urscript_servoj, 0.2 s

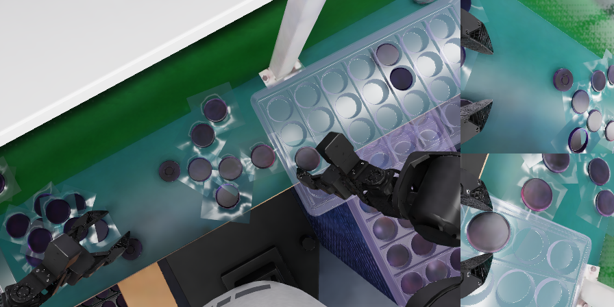R joints 61 -49 -16 -142 -51 46 -16, 188 -296 34, 40 13 -91, 31 -95 0, 63. L joints 28 34 -1 -128 -20 35 -64, 278 193 44, 19 -54 -82, -94 -34 0, 66. Camera 247 -111 794, 6 -3 -100, -48 -88 -1
servoj([1.0561, -0.8550, -0.2791, -2.4758, -0.8853, 0.8115, -0.2728]) # right
rq_move(82) # right
servoj([0.4809, 0.5970, -0.0146, -2.2400, -0.3514, 0.6023, -1.1133]) # left
rq_move(72) # left

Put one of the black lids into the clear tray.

servoj([1.0546, -0.8561, -0.2779, -2.4760, -0.8858, 0.8126, -0.2742]) # right
rq_move(106) # right
rq_move(71) # left
